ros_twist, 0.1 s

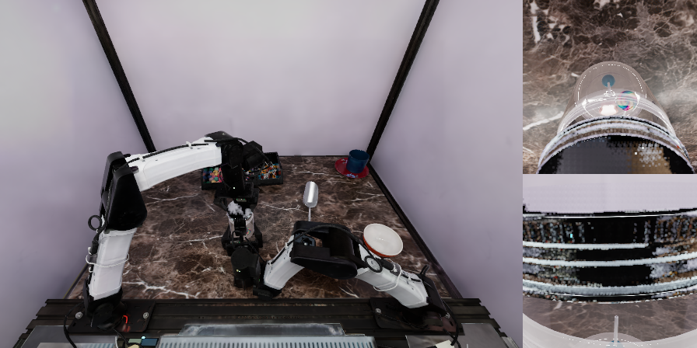R 259 71 41, 99 10 -1, 10 -99 2, 85. L 271 76 132, 3 -5 -100, -9 -99 5, 87. Camera -173 2 651, 76 0 -64, 0 -100 0

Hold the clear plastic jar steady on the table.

right_twist: {linear: {x: 0.000, y: 0.000, z: 0.000}, angular: {x: 0.00, y: 0.00, z: 0.00}}
right_gripper: {position: 0.045}
left_twist: {linear: {x: -0.019, y: 0.020, z: -0.055}, angular: {x: 0.06, y: 0.05, z: 0.00}}
left_gripper: {position: 0.076}
